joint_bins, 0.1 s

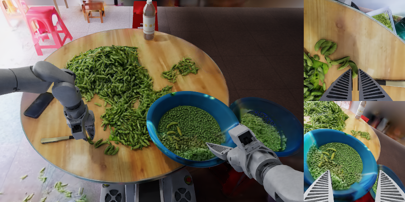R joints -139 -62 65 -168 114 -64 -56, 363 -259 231, 76 2 -65, 34 -86 37, 119. L joints -27 50 139 -94 13 -35 -49, 470 268 42, 0 -1 -100, -22 98 -1, 15. Camera 37 20 825, 63 -4 -77, -3 -100 3

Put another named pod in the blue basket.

128 128 128 128 128 128 128 252 128 128 128 128 128 128 128 28
